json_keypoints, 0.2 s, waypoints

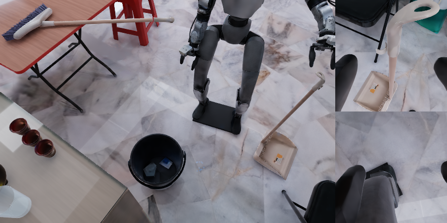R 131 -198 535, 43 -13 -89, -39 -92 -5, 69. L 160 391 757, 81 15 -56, 25 -96 10, 69. Camera 1008 53 1501, -48 -22 -85, -35 93 -4
{"right": {"points": [79.6, -181.9, 642.6, 148.7, -157.0, 537.7, 113.7, -239.1, 533.2]}, "left": {"points": [62.2, 372.9, 824.0, 170.8, 348.1, 760.9, 148.7, 434.3, 752.3]}}

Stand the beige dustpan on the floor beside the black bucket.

{"left": {"points": [73.6, 375.4, 817.2, 182.5, 350.9, 754.4, 160.3, 437.1, 745.8]}}
